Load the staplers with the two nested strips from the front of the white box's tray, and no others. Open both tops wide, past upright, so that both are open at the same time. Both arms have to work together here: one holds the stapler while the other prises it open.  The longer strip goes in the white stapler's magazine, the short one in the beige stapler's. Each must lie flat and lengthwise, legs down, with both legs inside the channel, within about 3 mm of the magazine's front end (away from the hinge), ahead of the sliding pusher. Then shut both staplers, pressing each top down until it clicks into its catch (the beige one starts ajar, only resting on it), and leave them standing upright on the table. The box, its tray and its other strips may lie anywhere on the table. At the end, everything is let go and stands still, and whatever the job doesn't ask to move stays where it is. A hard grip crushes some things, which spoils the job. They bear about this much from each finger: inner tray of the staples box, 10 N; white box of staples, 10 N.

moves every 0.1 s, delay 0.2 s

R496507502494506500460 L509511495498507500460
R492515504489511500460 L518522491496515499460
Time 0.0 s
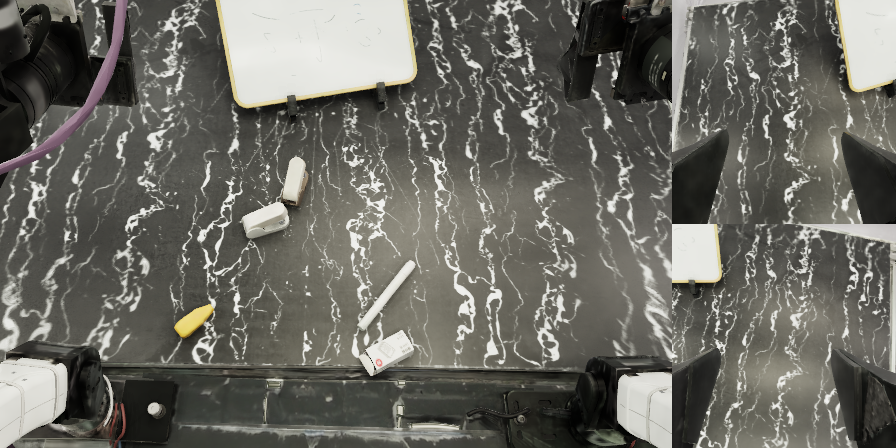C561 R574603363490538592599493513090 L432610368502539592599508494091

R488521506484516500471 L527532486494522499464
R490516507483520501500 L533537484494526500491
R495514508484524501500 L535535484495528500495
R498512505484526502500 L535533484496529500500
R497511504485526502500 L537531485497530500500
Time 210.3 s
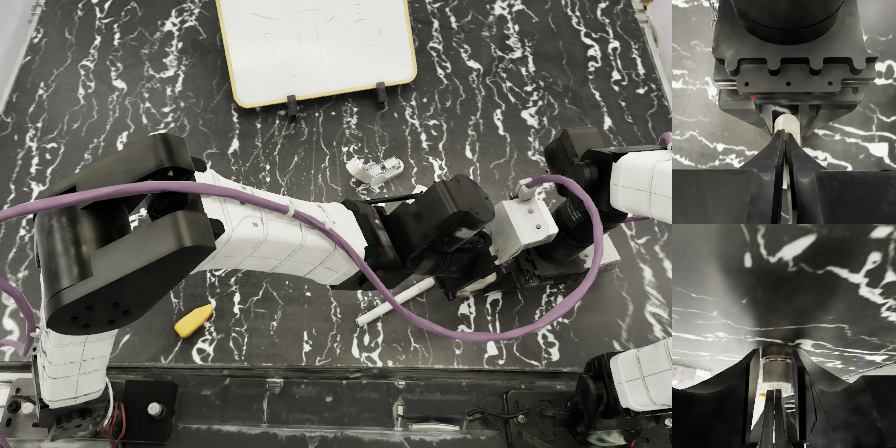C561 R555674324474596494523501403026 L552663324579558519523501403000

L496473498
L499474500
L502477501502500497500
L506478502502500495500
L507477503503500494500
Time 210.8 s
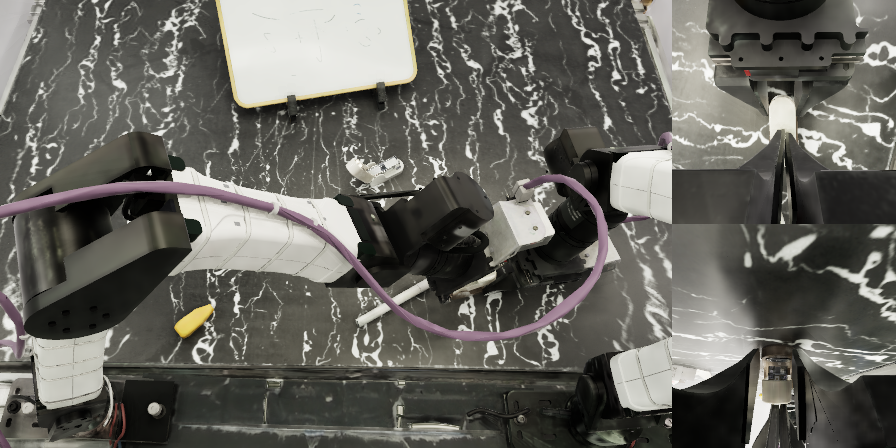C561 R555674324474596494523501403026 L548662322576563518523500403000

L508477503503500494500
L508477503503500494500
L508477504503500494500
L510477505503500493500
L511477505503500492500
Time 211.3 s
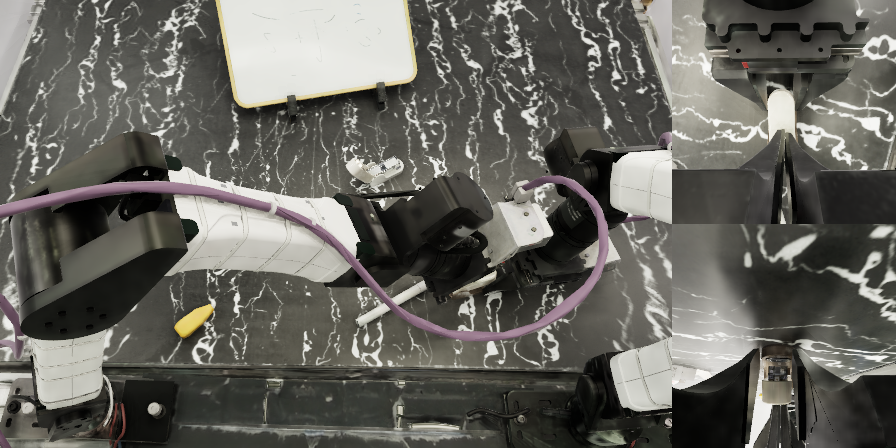C561 R555674324474596494523501403026 L547662321574565517523500403000

L512477506504500492500
L512478506504500492500
L512481505503500493500
L511485505503500494500
L508490504502500496500
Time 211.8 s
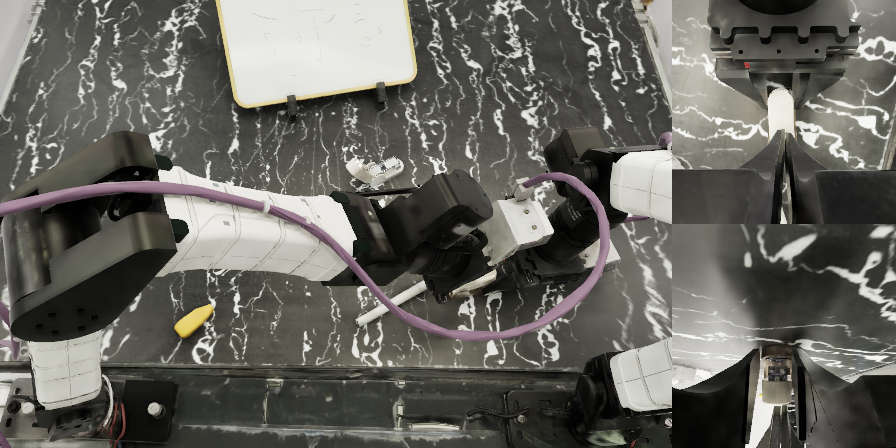C561 R555674324474596494523501403026 L547660321575564517522500403000

L504495502
hold
hold
hold
hold
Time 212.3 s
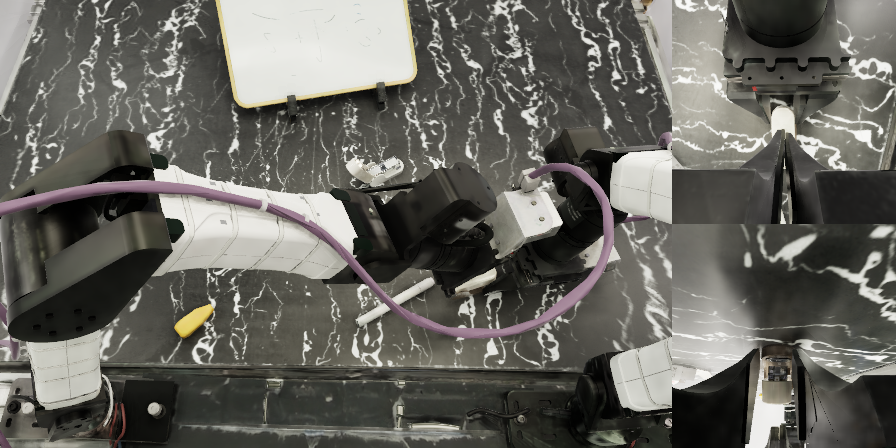C561 R555674324474596494523501403026 L550656322578559518522501403000

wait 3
R501500500500500499524 L499501501500500500530
R500497500500500499524 L499502501500500501530
R501498500500500499523 L499501500500500501526
R503498500
R504496501
R505494501 L499502500
R511484502
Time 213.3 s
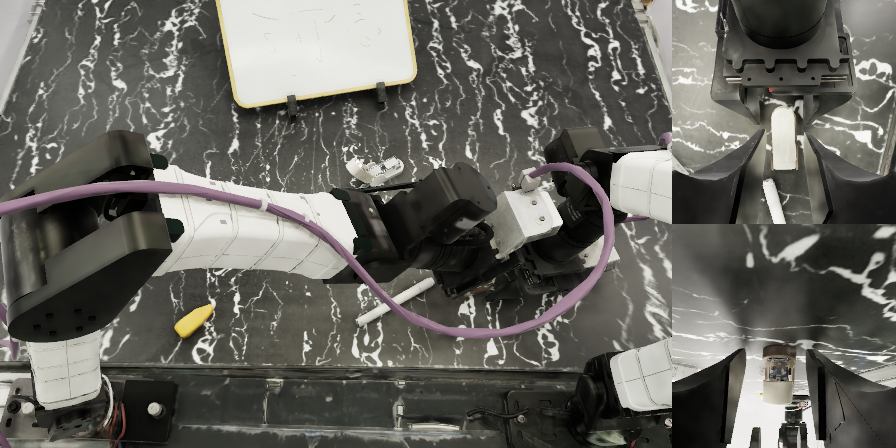C561 R555674324474596495523501403049 L550656322578559519522501403029

R518474504 L499502500
R517460507 L499502500
R512448510502497499500 L499503500
R506455506502496499500 L499502500
R495468511500495500500 L493504498499498504500
R485481518498494499500 L486506497497495508500
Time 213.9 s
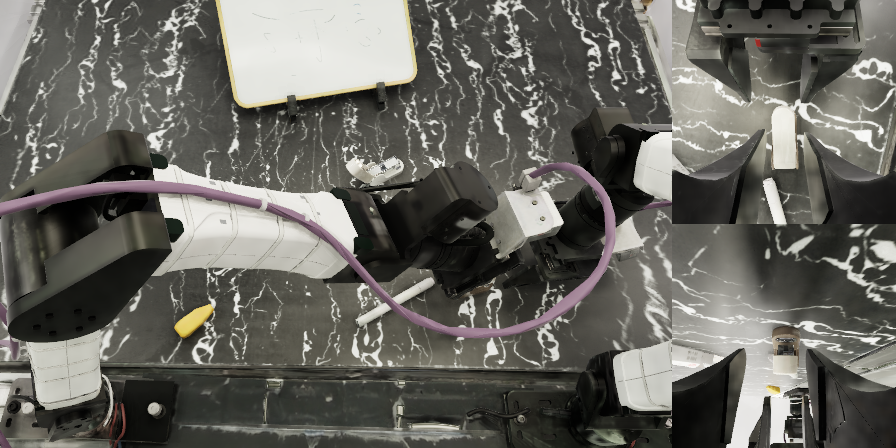C561 R560667326474597495521501402049 L550656322578560518522501403029

R477485530498493499500 L480507495496493512500
R472487538500493499500 L477506493495492513500
R472488540500495500500 L476504492494491514500
R473488540500496500500 L474505492493491514500
R480489528 L479505494494492511500
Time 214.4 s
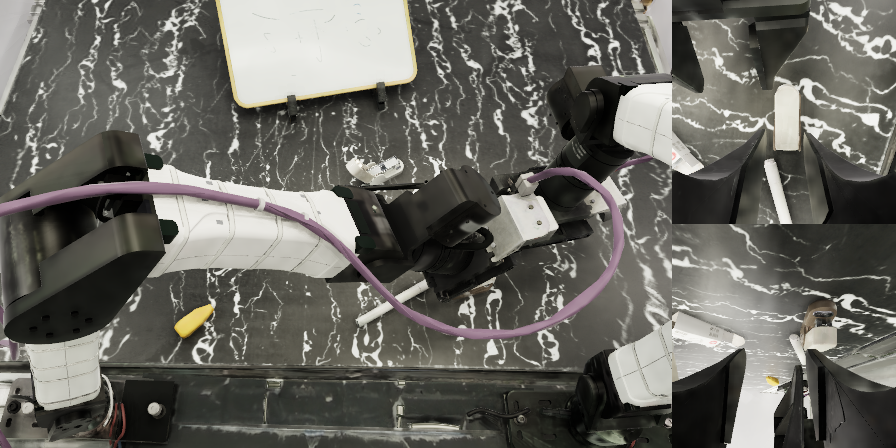C561 R554661336475597492531500405049 L545658322570568521526502404029

R479489528500498500500 L477507494494492511500
R478488528500497499500 L476508493494492512500
R472488537500496499500 L475507492493491513500
R478489528501497500500 L481504493494493510500
R479489526500497500500 L480505492494492510500
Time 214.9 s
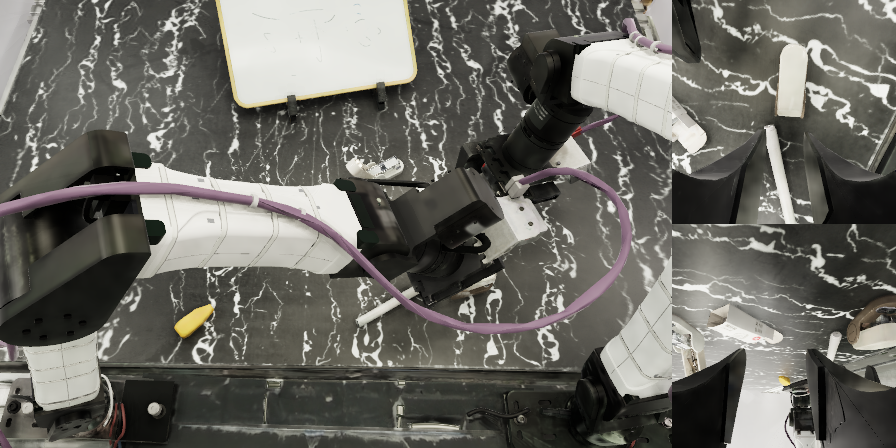C561 R546661349476597491536500407049 L538660321558578522533502406029

R479488526499497499500 L477508492493492512500
R475487534500496499500 L475509491492491513500
R477489526500496499500 L479508492493492511500
R482489517499497499500 L479510493494492511500
R486488513498498499500 L480512494494493510500
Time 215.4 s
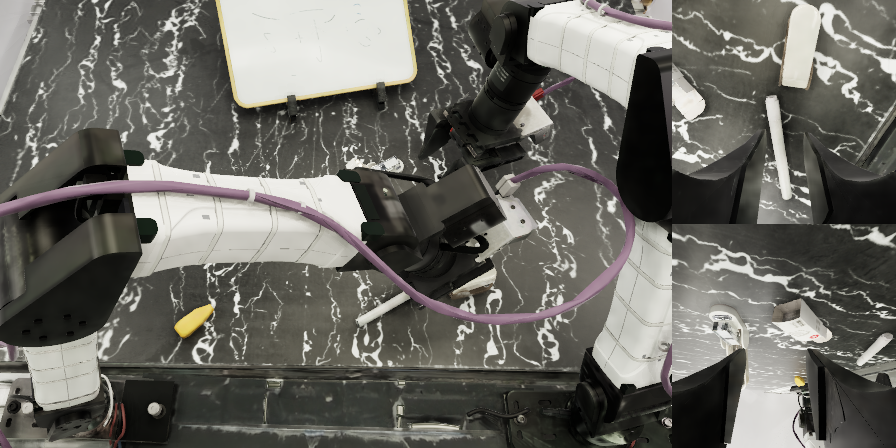C561 R539662362476597491541501409049 L533660319549585521539501408029

R487487515499498499500 L481513494494493510500
R487488513 L483512495494494509500
R489489508499497499500 L485513496495494508500
R491488506 L486513497495495508500
R492488506 L487514497496495508500
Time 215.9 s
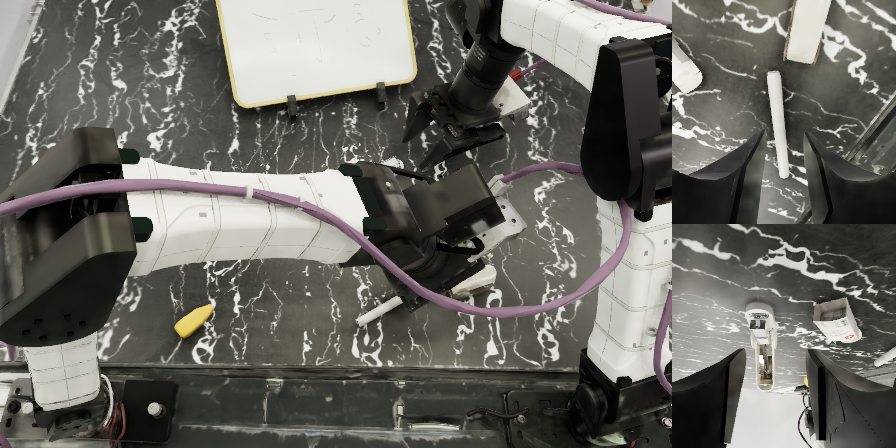C561 R533662370477597489545501410049 L528660318540589520544500410029

R492488505 L488514498496495507500
R492488505500498499500 L488515498496495507500
R491489505 L487516498496495508500
R493489503 L489515498496495507500
R495489500 L490515499497496506500
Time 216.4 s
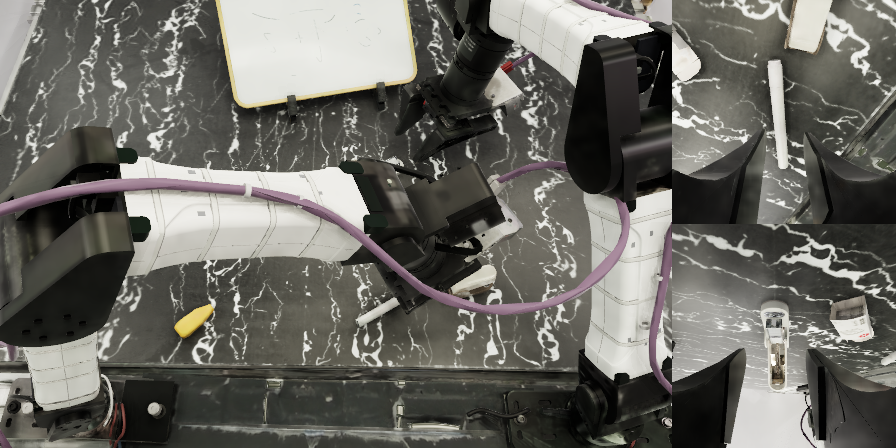C561 R531662373477597489546500411049 L526660317537591519545500411029

R497489498 L492515500497496506500
R498488499 L492515500497496505500
R497488499 L492515500497497505500
R497488500 L492515499497497505500
R497490500 L493514499498497505500
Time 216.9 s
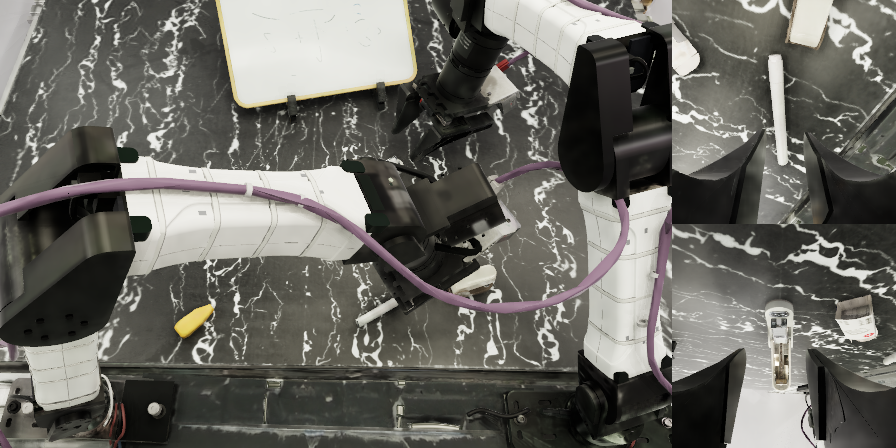C561 R530662374477597488546500411049 L526660317535592518546500411029

R498494499 L494510498498498504500
R500497498 L496505499
R501498499 L498501500
hold
hold
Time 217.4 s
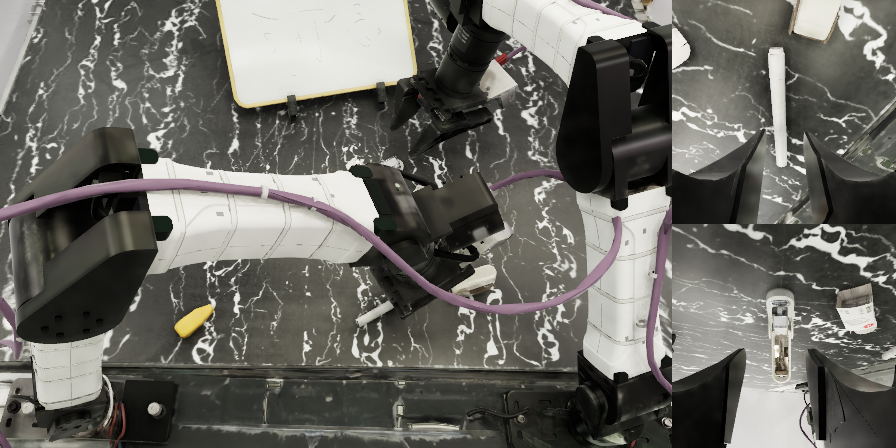C561 R529659374478597488547500412049 L524664316531594517548500412029

R500499502
R500499502
R500499502
R500499502
R500499502
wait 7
L499506501501499500500
L499511502
L499511502
L500512503502499500500
L502512504
L502515504
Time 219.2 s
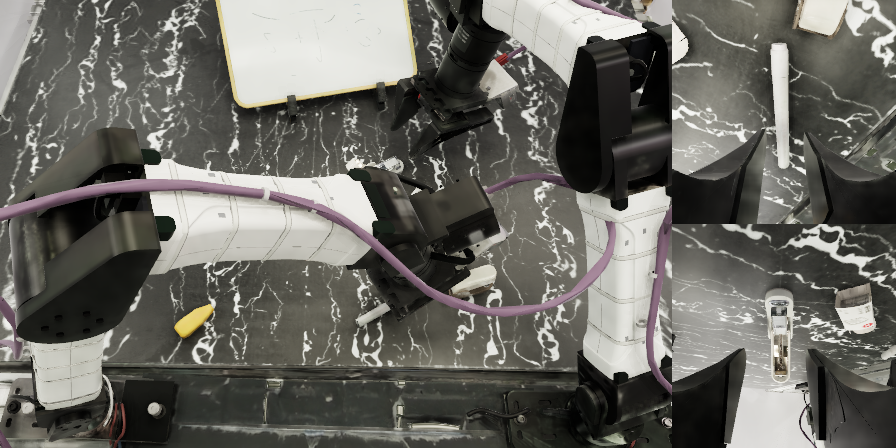C561 R529659373478597488547499412049 L523665316530594517549501413030

L502514503502499500500
L502513502
L503511502
L503511501
L503512501
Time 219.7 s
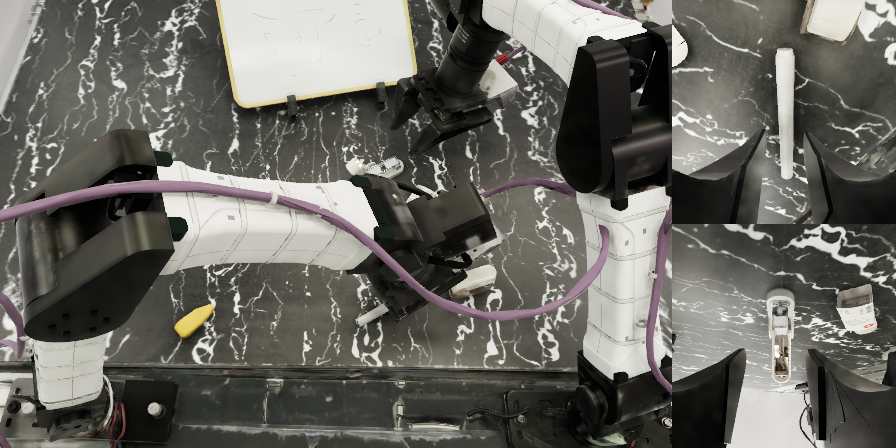C561 R529659374478597488547500412049 L523668317529594519549503413030

L502511500
L502508500
L502506500
L502505500
L502505500
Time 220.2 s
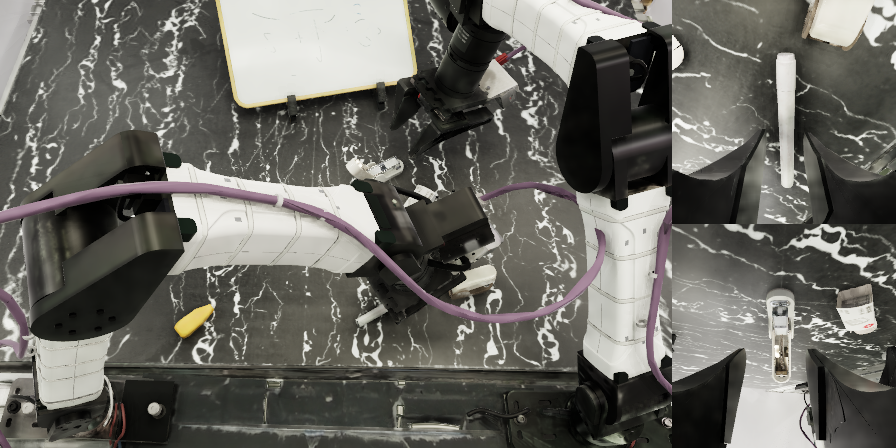C561 R529659374478597488547500412049 L523670317529593520549503413030

L501505500
L501505499
L500504499
hold
hold
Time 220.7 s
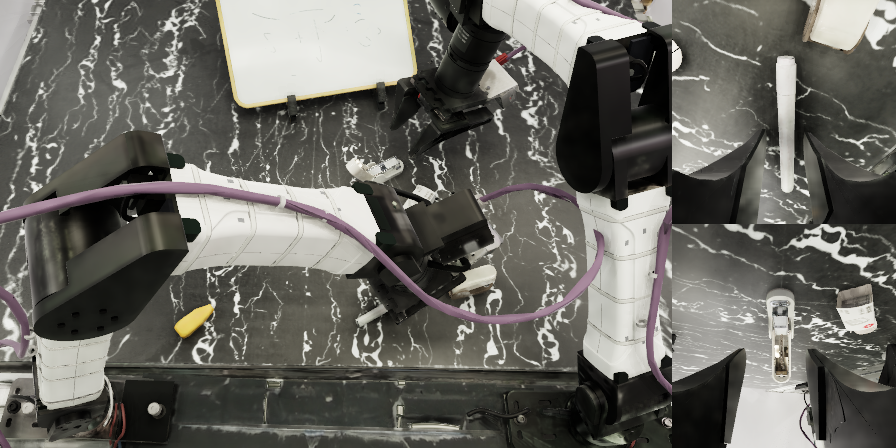C561 R529659374478597488547500412049 L523671318530593520549503413030

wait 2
L501499500500500500495
L501499500500500500495
L500499500500500500495
L500499500500500500494
L500499500500500500495
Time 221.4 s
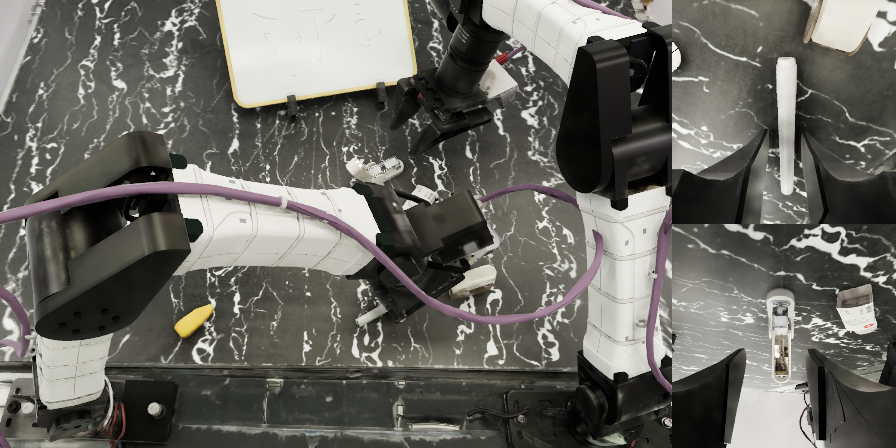C561 R529659374478597488547500412049 L523672318530593520550503413026

L500499500500500500494
L500499500500500500494
L500499500500500500495
L500499500500500500494
L500499500500500500494
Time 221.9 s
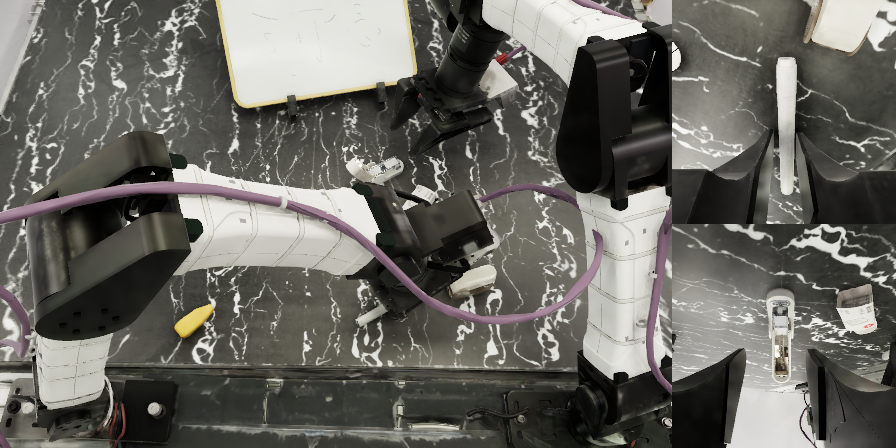C561 R529659374478597488547500412049 L523672318530593520550503413016

L500499500500500500494
hold
hold
hold
hold
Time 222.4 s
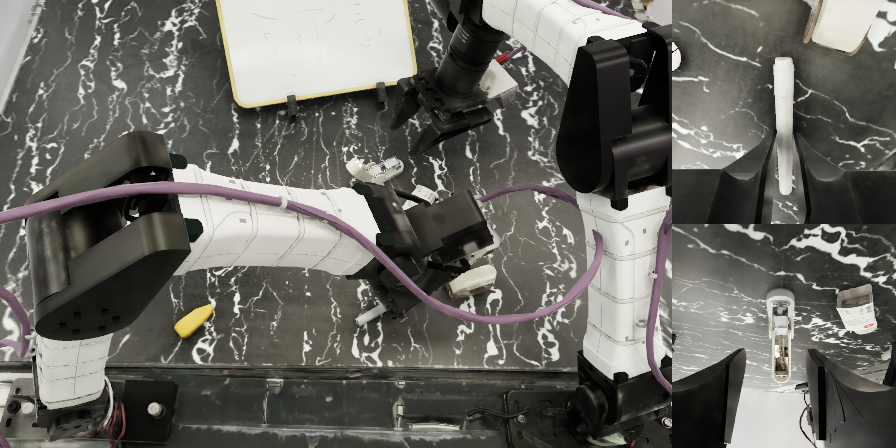C561 R529659374478597488547500412049 L523672318530593520550503413012

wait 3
L498499502500494500500
L496498503500487500500
L494497505500481500500
L493497505500477500500
L492497506500475500500
L492498506500474500500
L494499506500481500500
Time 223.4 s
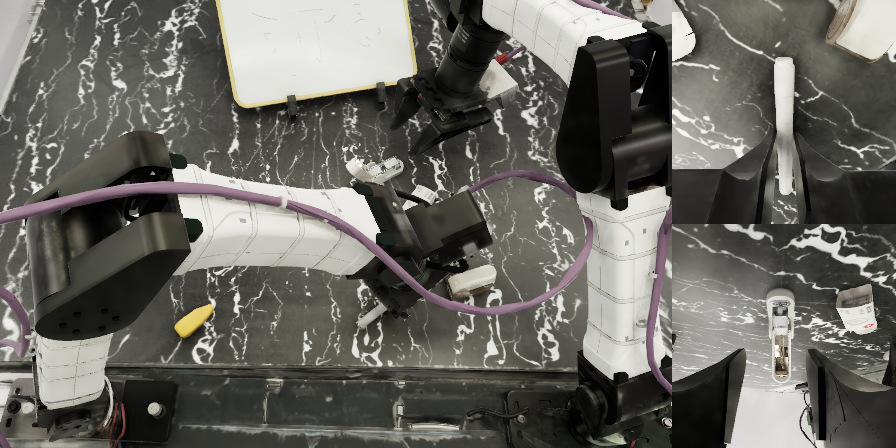C561 R529659374478597488547500412049 L522672318526593525563503422012

L496500505500487500500
L498500504500493500500
L499500504501496500500
L499499504
L499499504
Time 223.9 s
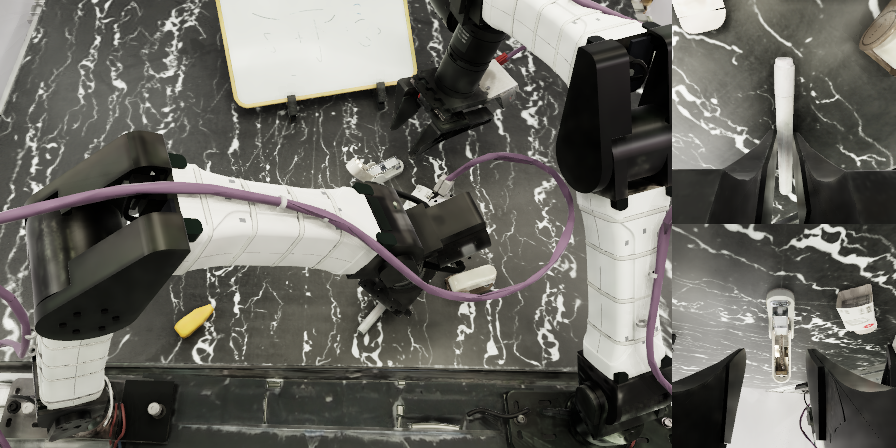C561 R529659374478597488547500412049 L521672319522593529576503435012

L499500504
L499500503
L500500503
L500500502
hold
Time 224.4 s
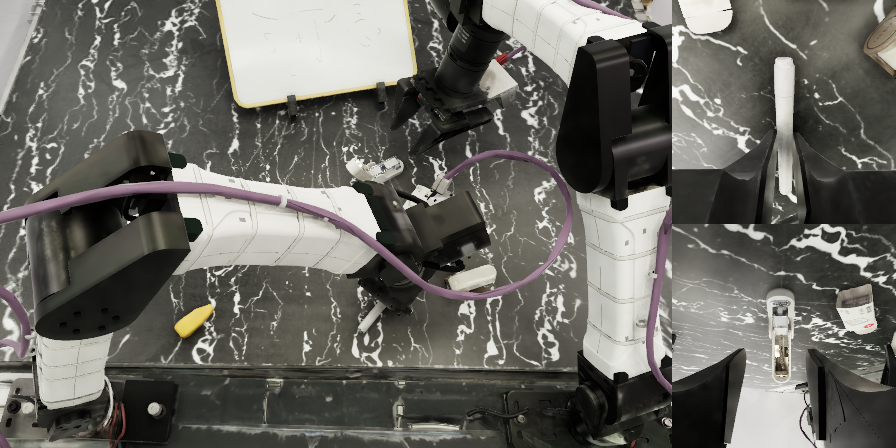C561 R529659374478597488547500412049 L520672319521593530577503436012

hold
hold
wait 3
L500500500500500500515
L500500500500500500515
L500500500500500500512
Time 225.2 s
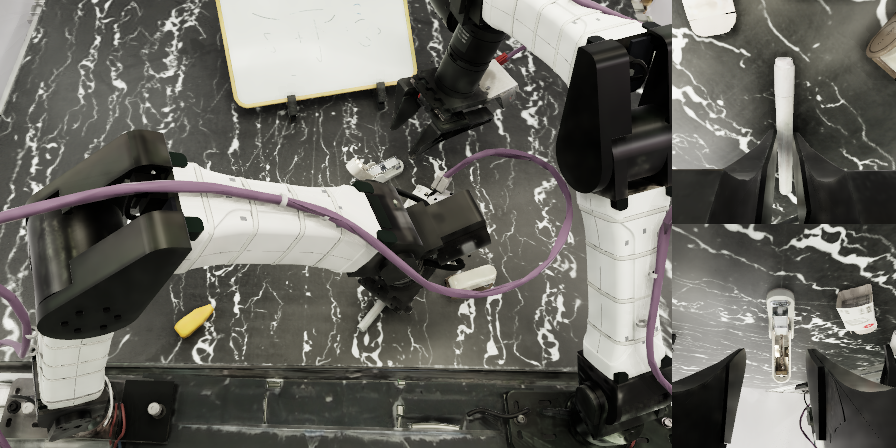C561 R529659374478597488547500412049 L520672320521593530577503436013

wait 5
L500495500
L500490500
L500483500
L500477500
L499468499
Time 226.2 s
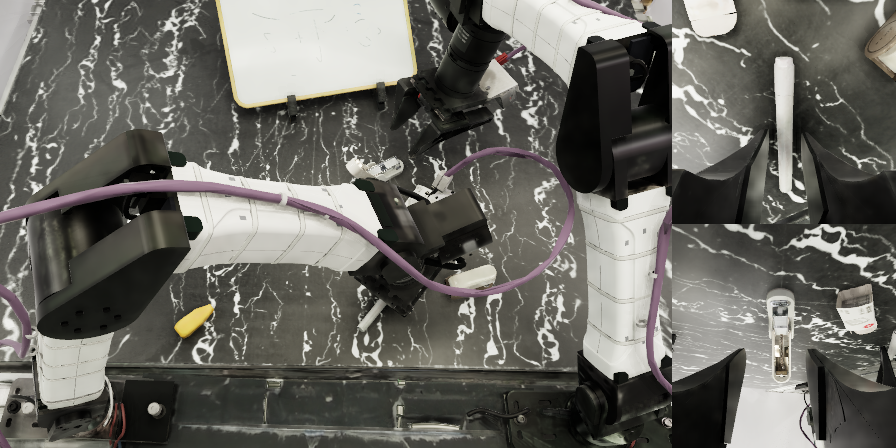C561 R529659374478597488547500412049 L521671320520593530577504436026

L498460499
L497465499
L497473498
L496482498
L496487498
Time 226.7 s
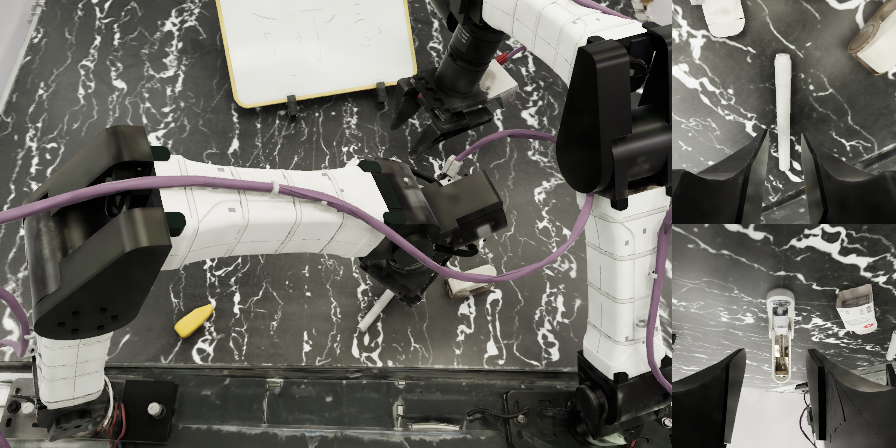C561 R529659374478597488547500412049 L522663320519594530577504436026

L498488499
L500487499
L500488500
L501491500
L500496500
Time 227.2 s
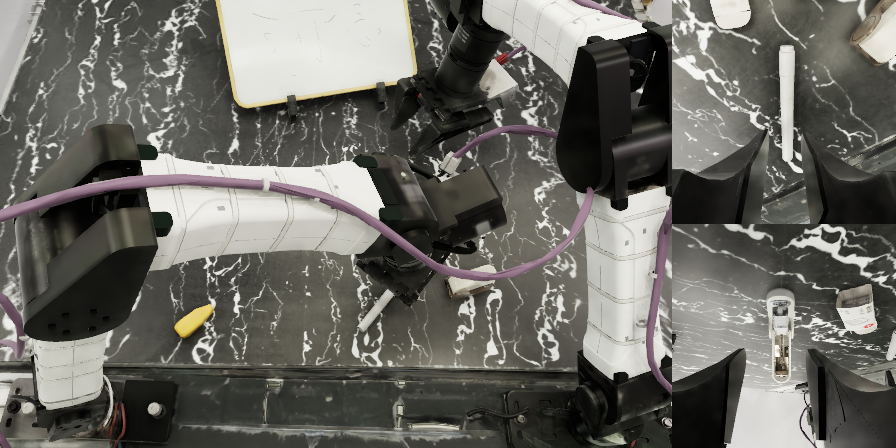C561 R529659374478597488547500412049 L520661320519594530577505436026

hold
L499503500
L499503500
L499503499
L499503499
L499503499
L499503499
L500503499
L499503500
L499503499
L499503499
L500503499
L500502500
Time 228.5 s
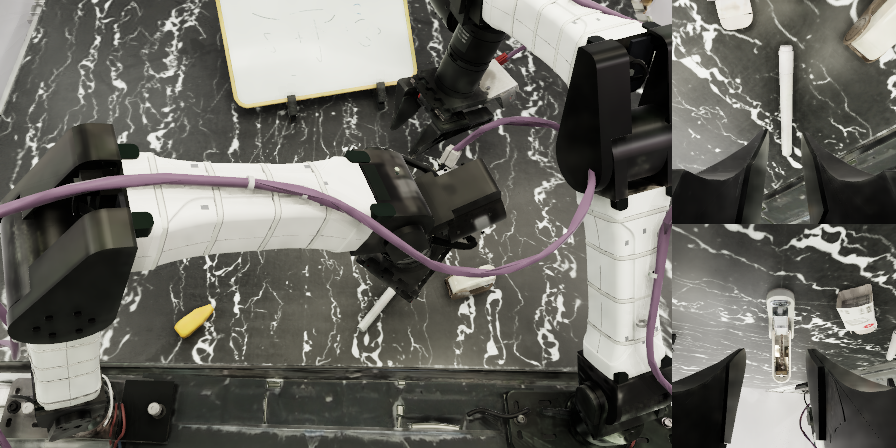C561 R529659374478597488547500412049 L521659320521593530577503436026

hold
hold
R499498499 L494500513504504497474
R499496498500499500500 L488498527508508493474
R499496498 L487495529509509492484
R499496498 L491484537512512487500
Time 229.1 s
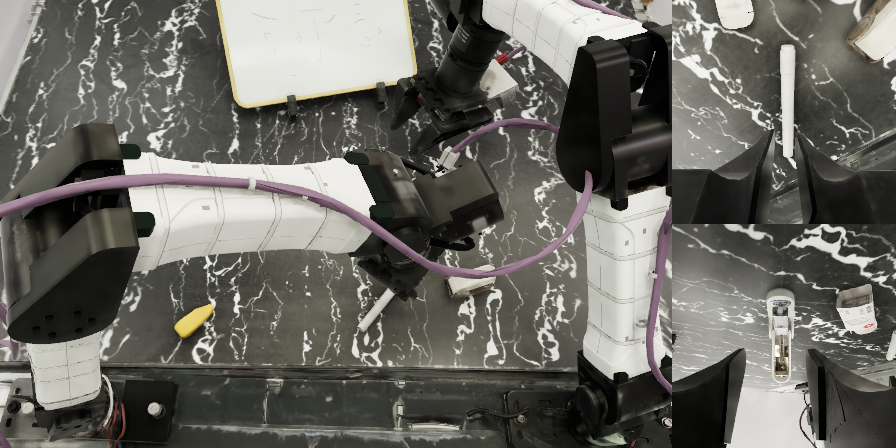C561 R529659374478597488547500412049 L520660320521593530577504436016

R499496498 L499477540514515482500
R499496498 L501481534513515484500
R499497498 L499482538514516484500
R499498498 L501482540515518482500
R500500497 L502483533513517484500
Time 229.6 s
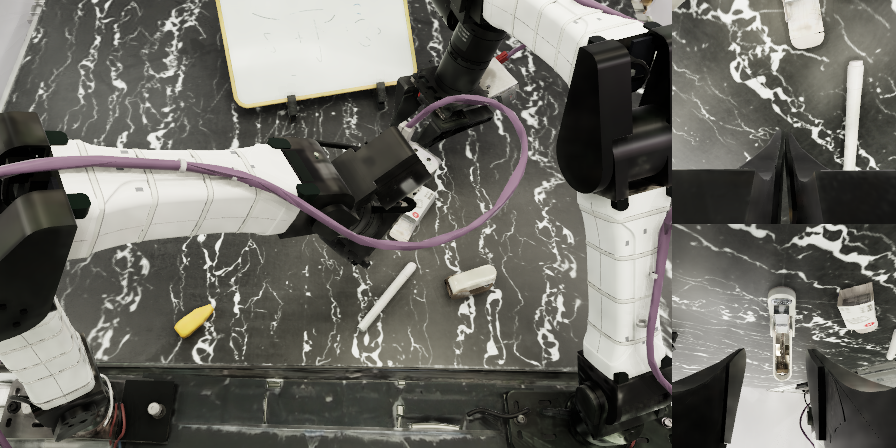C561 R529658374478597489547500412049 L510661334532587537572504431000

R500501498 L500480536513517483500
R499501498 L505477535514517482500
L505479533513517482500
L507481524511514486500
L510480520511514487500
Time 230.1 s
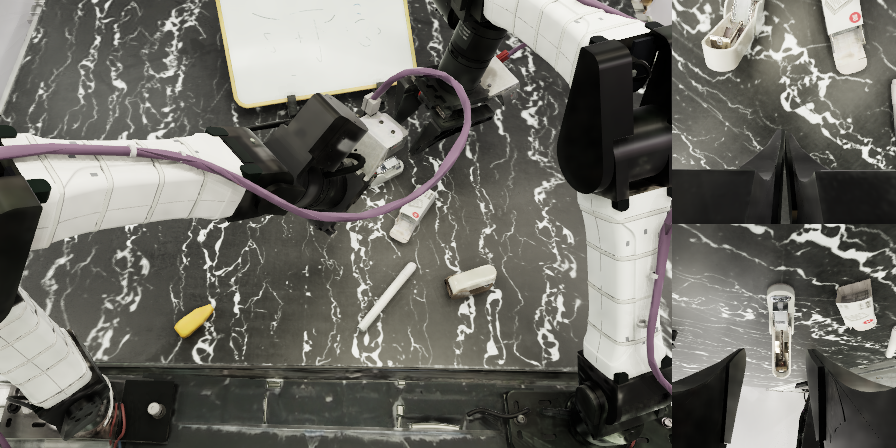C561 R529658374478597488547500412049 L505660345546579540565501424000

L511480516510514488500
L508481516509513488500
L506481516509511489500
L507482514508510490500
L509483511508510491500
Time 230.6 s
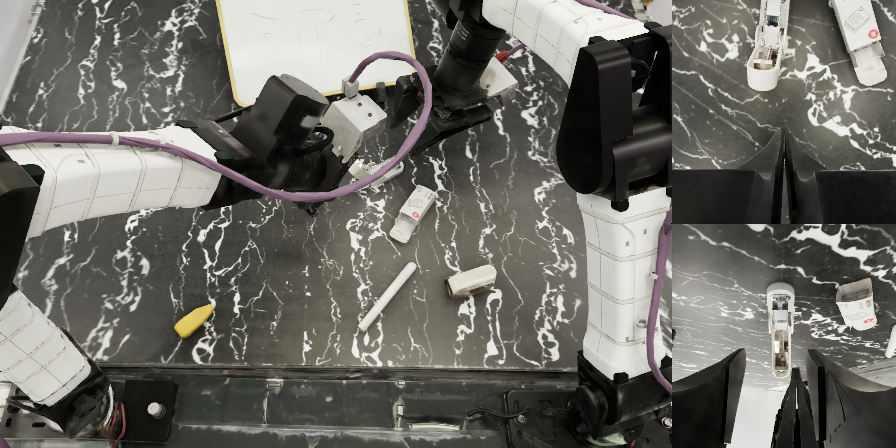C561 R529658373478597488547500412049 L502659354559570540557499418000

L508483510507509491500
L507485510507508491500
L506487509507508492500
L507487507506507493500
L509488504506507495500
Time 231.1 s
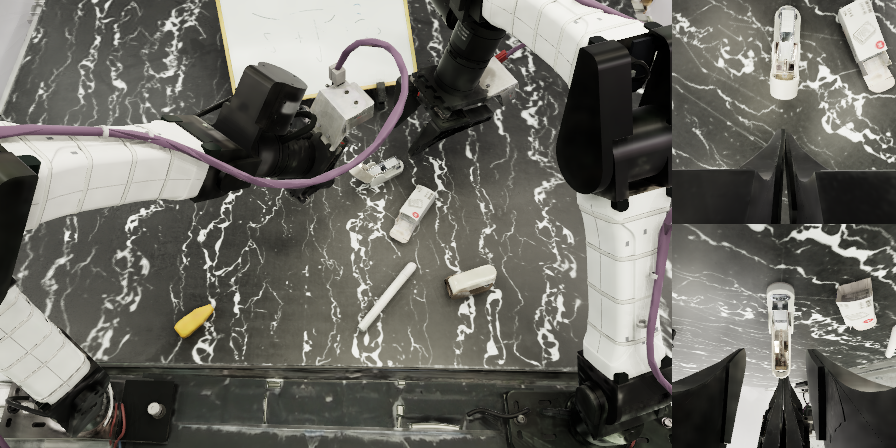C561 R529658373478597488547500412049 L501658357564565540554498416000

L509488503505506495500
L509489502504506496500
L508490502504505496500
L508490502504505497500
L507491502504504497500
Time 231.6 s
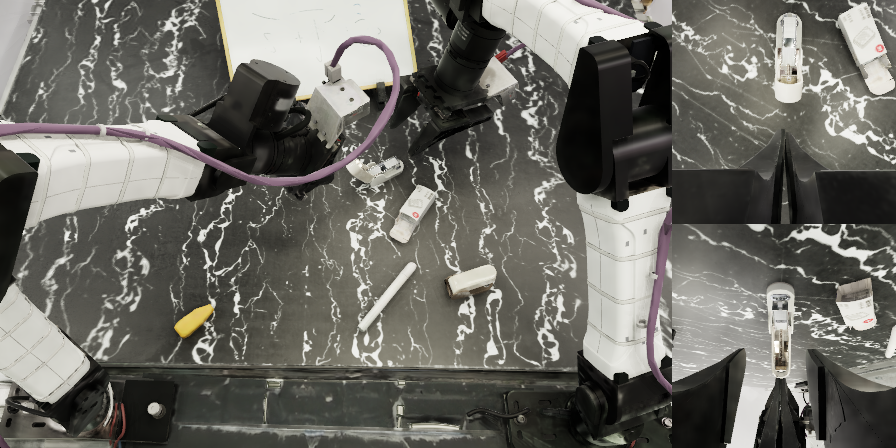C561 R529658373478597488548500412049 L501657358567563540552498415000

L505492502503503498500
L503494502502502498500
L502495502
L501496502
L500497501
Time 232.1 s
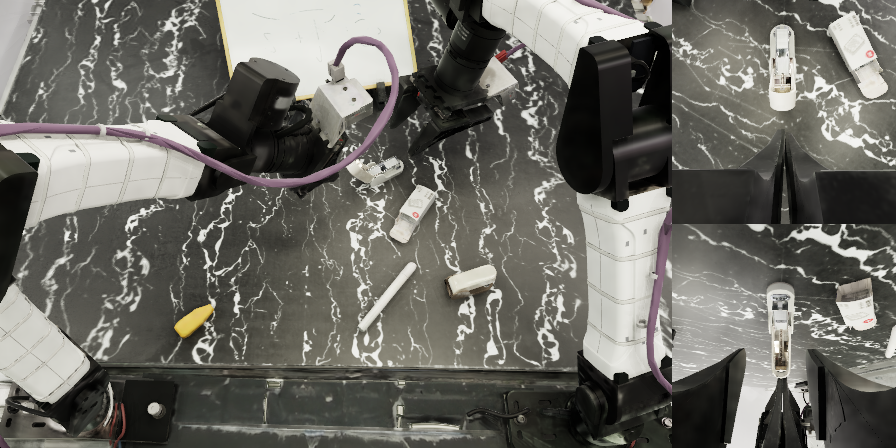C561 R529658373478597488548500412049 L503656359570560538548499412000

L500497501
L500497501
L500497501
L500497501
L500498501
L500498501
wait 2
R500512500
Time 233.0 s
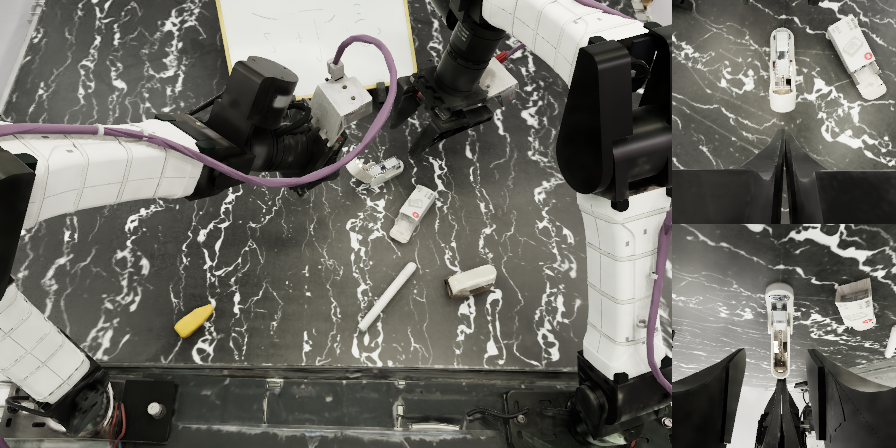C561 R529658373478597488548500412049 L503655359571559538548499412000

R499522499
R498522500
R496521504
R494518508504500502500
R494520506503500501500
R495516505
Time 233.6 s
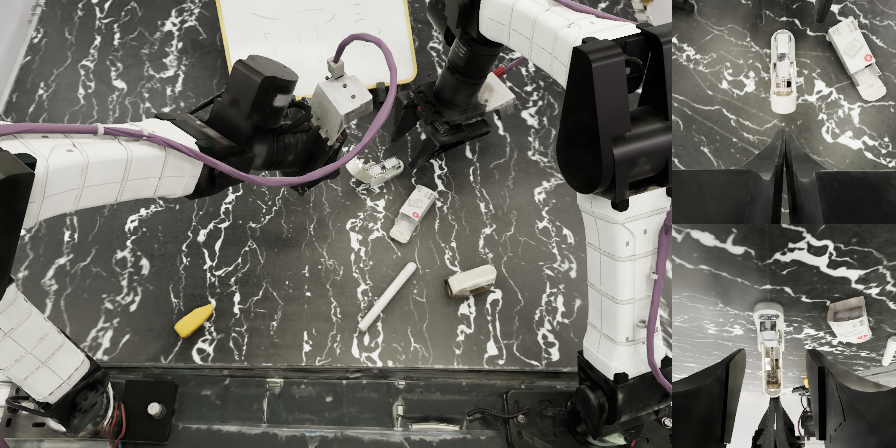C561 R529663371479597486548497412049 L503655359571559538548499412000

R495515505
R495515505
R496516504
R496517503
R496519502
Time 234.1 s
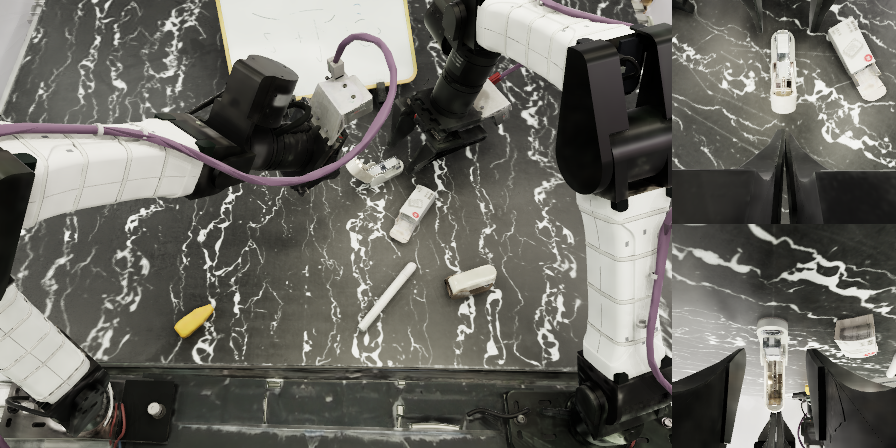C561 R529667372478597488548500412049 L503655359571559538548499412000

R496521501
R496518502
R497516502
R497514502
R498514501
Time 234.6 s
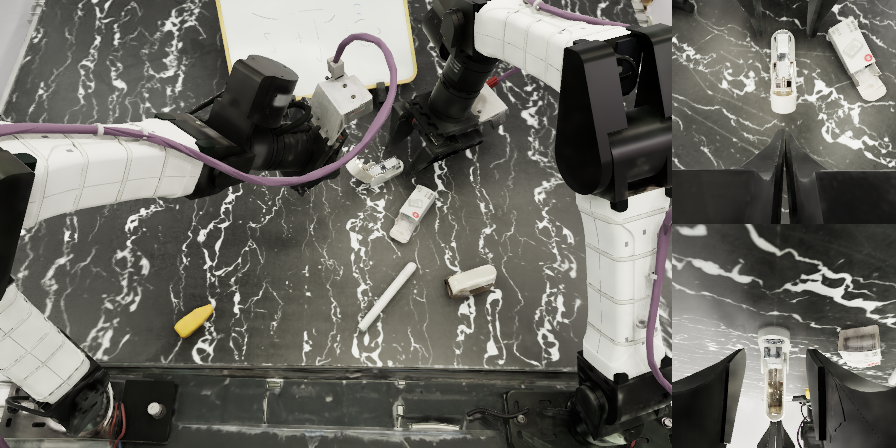C561 R528670372478597489548501412049 L503655359571559538548499412000

R498514501
R498514500
R498513500
R498510500
R499505501
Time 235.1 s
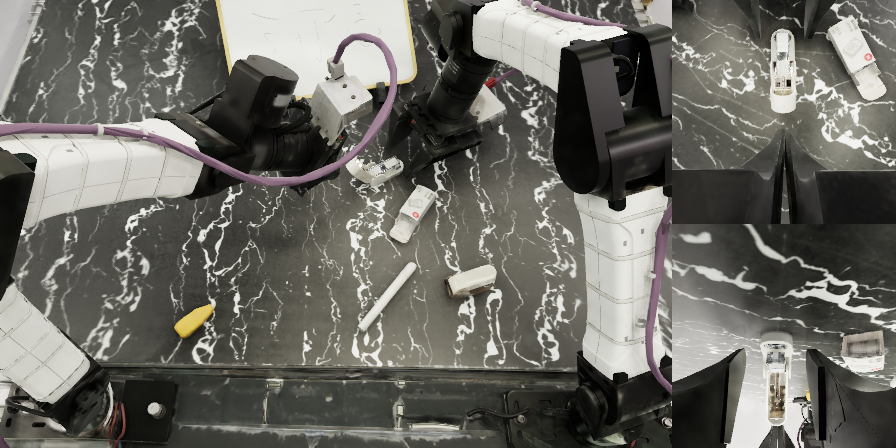C561 R528671372478597489548501412049 L503655359571559538548499412000

hold
hold
hold
hold
hold
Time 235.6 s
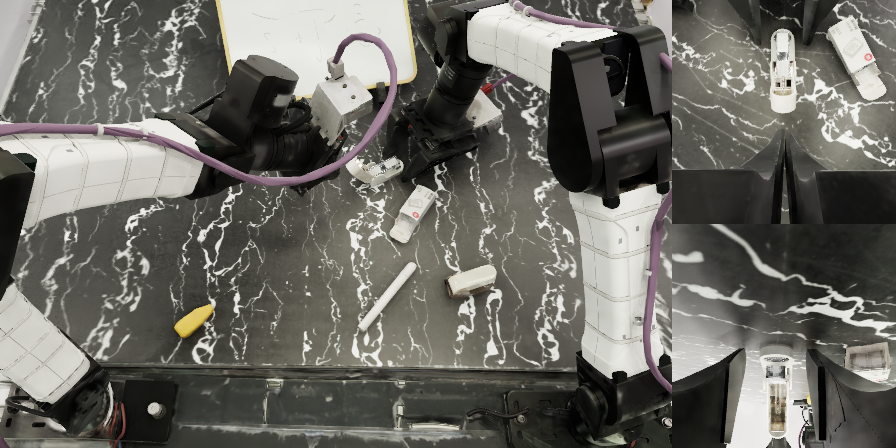C561 R528674372478597488548500412049 L503655359571559538548499412000

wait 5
R500499500500500500460
R500499500500500500460
R500499500500500500461
R500499500500500500474
R500499500500500500474
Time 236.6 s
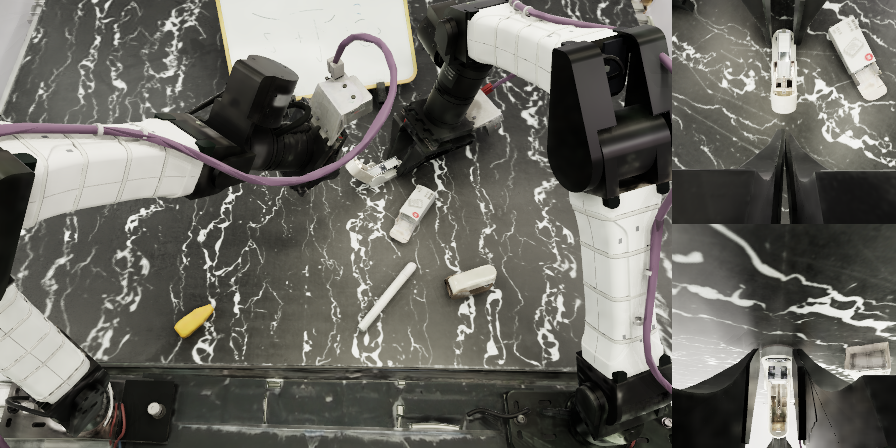C561 R528674372478597488548500412026 L503655359571559538548499412000

R500499500500500500474
hold
hold
hold
R500500500
R500501500
R500502500
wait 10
L506505503
L511509507501501501500
L517509511
L522512514
L525512513
L528510511
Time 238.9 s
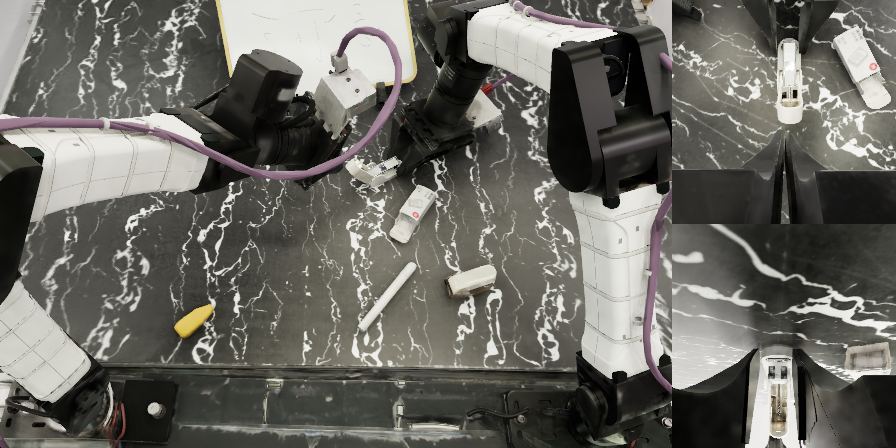C561 R528674372478597488548500412026 L505654362571559540549500413000

L529509510
L529511508
L528516506497502502500
L527519504497502502500
L525521503496501502500
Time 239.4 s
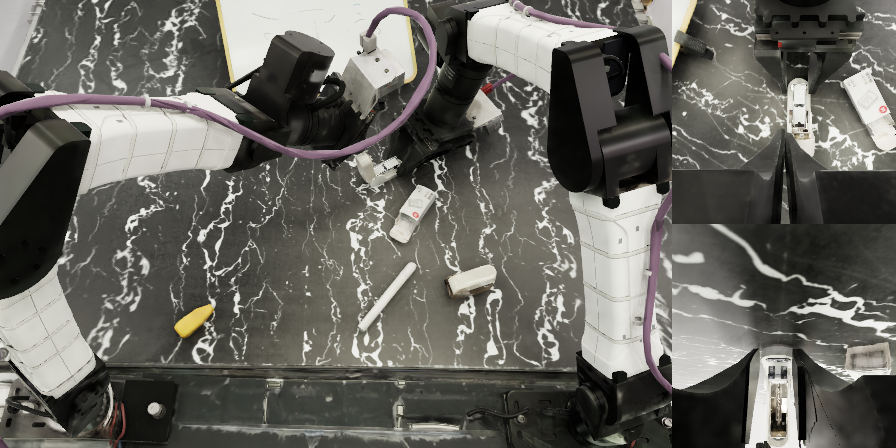C561 R528674372478597488548500412026 L514652369571556542549503413000

L523521501496501503500
L518521498496501503500
L513523496496502503500
L508525495496501503500
L506529494496501503500
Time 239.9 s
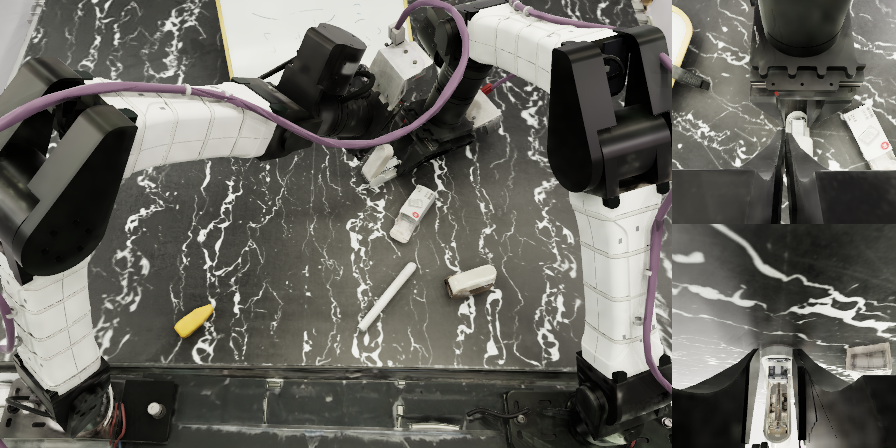C561 R527674372478597488548500412026 L522653373571556542549503413000

L505531494496501503500
L504530492496501503500
L503529491496502503500
L503528490496502503500
L503527490496502503500
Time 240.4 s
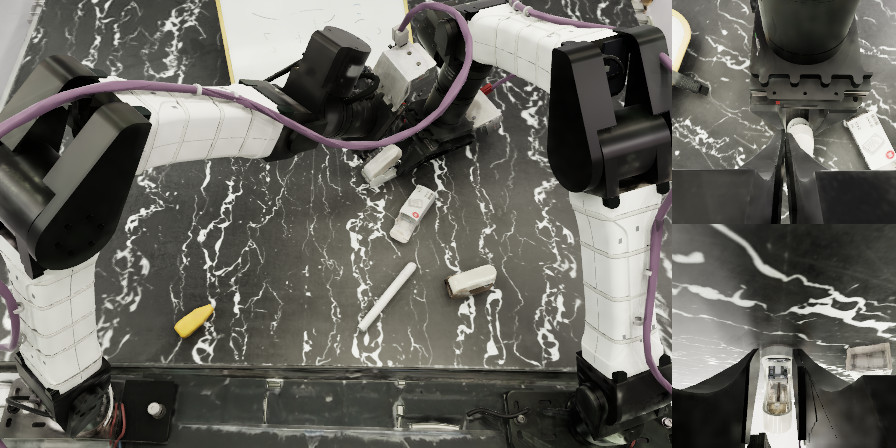C561 R527674372478597488548500412026 L523655374571556543550503413000

L503528490496502503500
L503528490496502503500
L503528490497502502500
L503525490497502502500
L503525490497502502500
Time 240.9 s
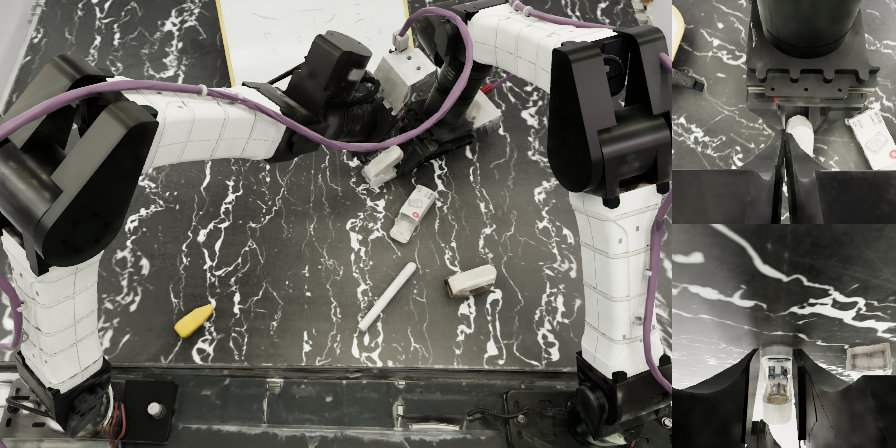C561 R527674372478597488548500412026 L523657374571557542550502413000

L503524490497502502500
L503524490497502502500
L502525490497502503500
L502525489496502503500
L501524489496502503500
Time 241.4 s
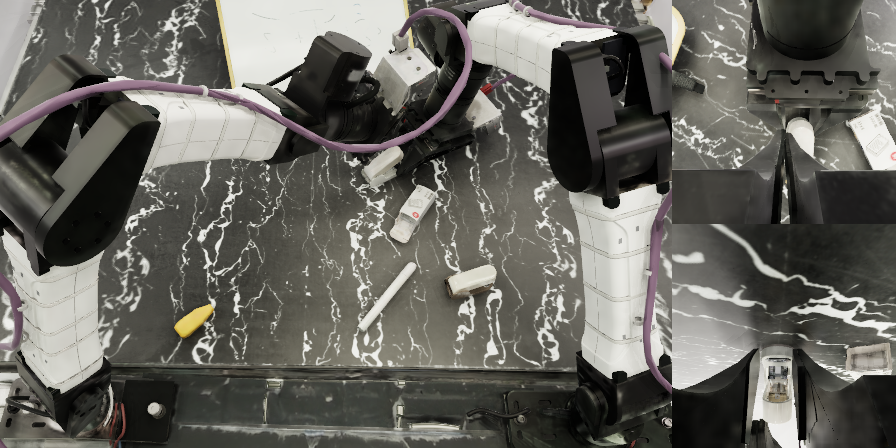C561 R527674372478597488548500412026 L523657374571556542550503413000

L499521489496502503500
L499513493497501502500
L497509495497500502500
L497508495497500503500
L497508495497500503500
